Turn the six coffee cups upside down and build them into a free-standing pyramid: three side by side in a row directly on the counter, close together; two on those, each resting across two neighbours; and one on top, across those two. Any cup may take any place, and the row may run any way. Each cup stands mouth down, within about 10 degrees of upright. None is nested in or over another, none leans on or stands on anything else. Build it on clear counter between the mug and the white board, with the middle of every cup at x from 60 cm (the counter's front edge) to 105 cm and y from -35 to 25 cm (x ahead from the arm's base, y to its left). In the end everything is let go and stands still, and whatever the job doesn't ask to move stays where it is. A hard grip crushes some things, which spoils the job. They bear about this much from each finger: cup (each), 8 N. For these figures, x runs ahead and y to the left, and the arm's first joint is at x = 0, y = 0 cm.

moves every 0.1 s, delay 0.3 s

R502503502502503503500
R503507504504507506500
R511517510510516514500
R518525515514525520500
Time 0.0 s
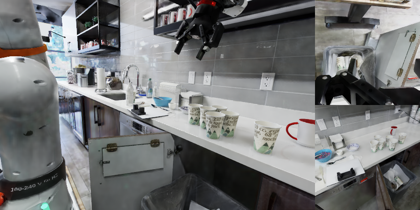C512 R519492375460592497438475575088e438430334

R527533519517534527500
R533537521518540532500
R536537523517543535500
R538536524516545537500
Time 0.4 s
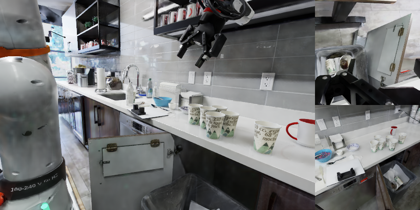C512 R521497378450586513454461580088e443431336

R539535524514545537500
R538535523513546537500
R535533521512546537500
R533532520512547538500
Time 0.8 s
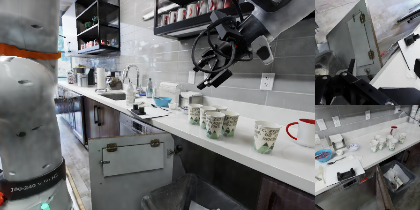C512 R532512385440556557514438577088e460437341

R532531520511547538500
R530531520511547539500
R528530519510546540500
R527530518511546540500
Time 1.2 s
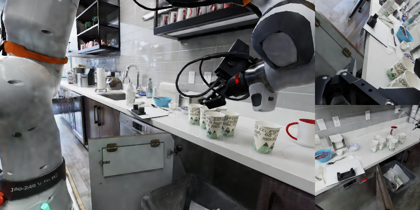C512 R541522391454531584561443554088e470441342

R524527516510543538500
R520525516510539535500
R513517513507529527500
R507508510506522521500
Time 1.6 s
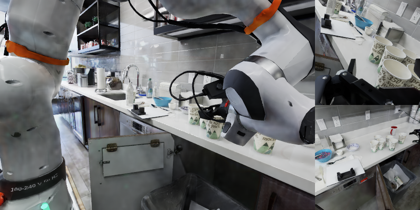C512 R551532397490509599595470512088e472443343

R504499505503513513500
R502493502502508508500
R501491501501505505500
R501491501501504503500
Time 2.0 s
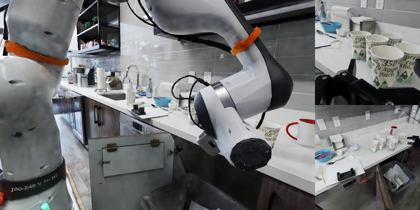C512 R555541400519503598598496482088e471443344

R501493501501503503500
R501494502501503503500
R500495502
R499496502
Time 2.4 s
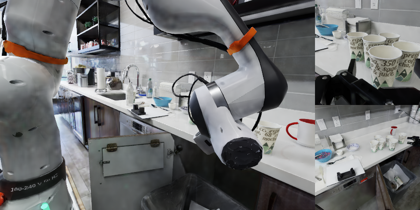C512 R556540400521503598598498479088e470442344

R499497501
hold
hold
hold
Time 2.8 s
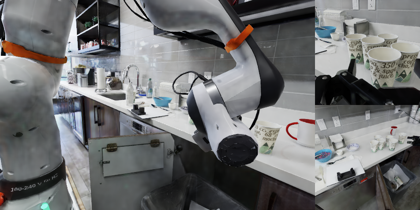C512 R556538401523503597597501477088e468441344

R501502500
hold
hold
hold
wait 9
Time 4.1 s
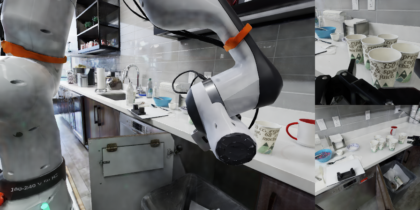C512 R555538401523503597597501477088e468440343

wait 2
R505504503499502499500
R508508505499504499500
R510517512499507499500
R510524519498509499500
R510530527498510499500
